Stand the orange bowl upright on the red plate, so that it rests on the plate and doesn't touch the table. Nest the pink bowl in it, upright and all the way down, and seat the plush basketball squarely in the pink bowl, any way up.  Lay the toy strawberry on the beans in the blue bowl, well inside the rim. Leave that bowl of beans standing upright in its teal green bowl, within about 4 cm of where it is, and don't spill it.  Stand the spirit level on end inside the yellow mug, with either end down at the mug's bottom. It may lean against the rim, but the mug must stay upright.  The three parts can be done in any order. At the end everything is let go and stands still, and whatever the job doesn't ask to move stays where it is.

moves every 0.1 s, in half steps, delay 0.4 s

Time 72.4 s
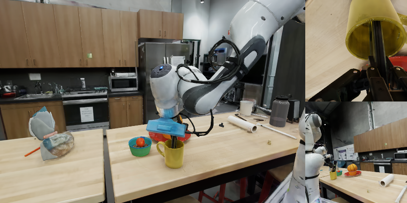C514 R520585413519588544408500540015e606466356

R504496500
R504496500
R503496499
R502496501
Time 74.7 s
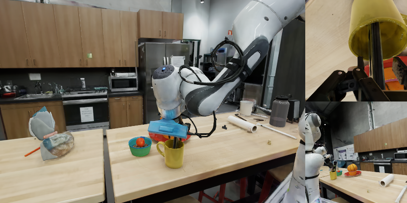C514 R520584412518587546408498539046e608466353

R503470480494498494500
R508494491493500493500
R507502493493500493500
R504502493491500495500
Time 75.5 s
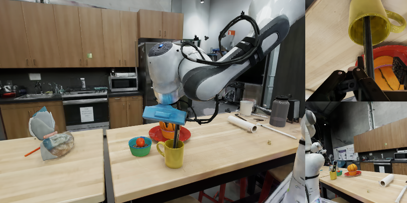C514 R518569404518586547408498540046e613465346

R496502500
hold
hold
hold
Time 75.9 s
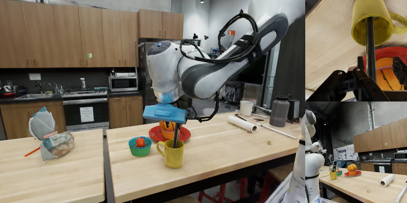C514 R518568404519587545408500540046e612465346

hold
hold
hold
hold
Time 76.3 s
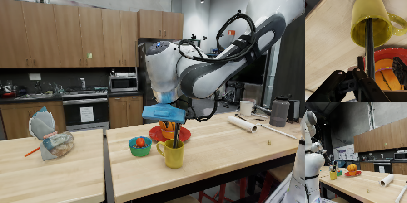C514 R517569404519587545408500539046e612465347

hold
hold
hold
hold
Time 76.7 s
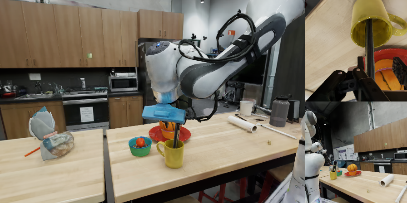C514 R517569404519587545408500539046e612465347

hold
hold
hold
hold
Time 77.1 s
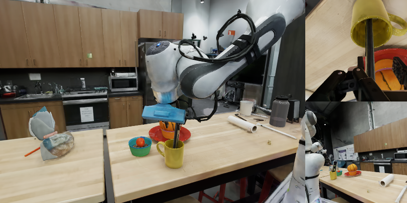C514 R517569404519587545408500539046e612465347

hold
hold
hold
hold
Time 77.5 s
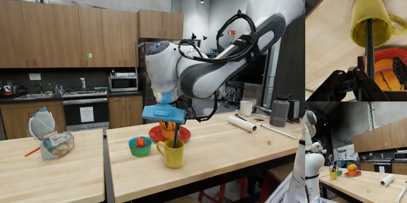C514 R517569404519587545408500540046e612465347

done
